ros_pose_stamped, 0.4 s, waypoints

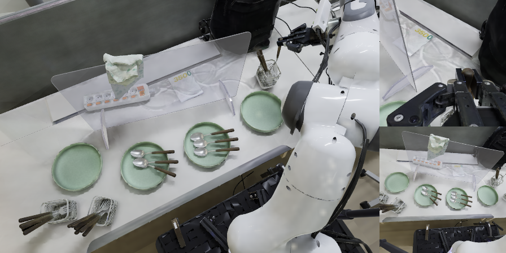R 575 -452 292, 61 53 -59, 65 -76 -2, 15. Camera 138 173 1039, 34 -17 -92, -45 -89 0
pose: {position: {x: 0.5747, y: -0.4516, z: 0.2920}, orientation: {x: -0.839, y: -0.303, z: -0.421, w: 0.164}}
gripper: {position: 0.0151}

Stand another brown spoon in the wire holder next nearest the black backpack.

pose: {position: {x: 0.5812, y: -0.4562, z: 0.2676}, orientation: {x: -0.834, y: -0.303, z: -0.432, w: 0.159}}
gripper: {position: 0.0000}
